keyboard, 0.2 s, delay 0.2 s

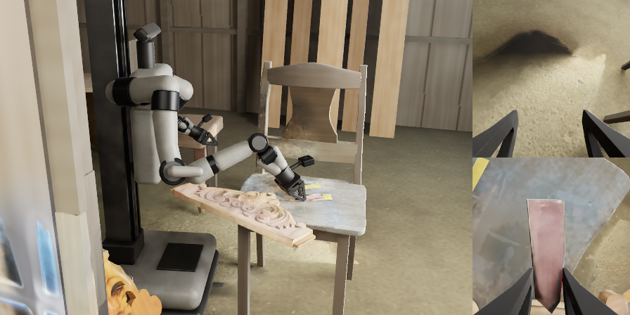R 220 745 1658, 57 80 18, 34 -4 -94, 26. L -104 815 2439, 84 53 14, 27 -17 -95, 57. Camera 827, 0 34 94, 100 0 0

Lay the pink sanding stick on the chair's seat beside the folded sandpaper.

R> a4 r4 w4 k1 q3 x7 L> d11 f2 s21 k1 e5 l1 x1
